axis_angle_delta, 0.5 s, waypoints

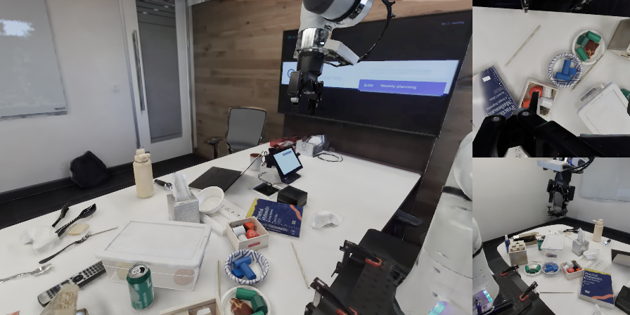R 391 -84 546, -9 20 -98, 7 98 19, 87. Camera 79 545 657, 63 -70 -35, -74 -68 3

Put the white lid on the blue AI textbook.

position: 10.5 6.0 -10.6; rotation: 0.07 -0.14 0.99 12.9; gripper: 7.3
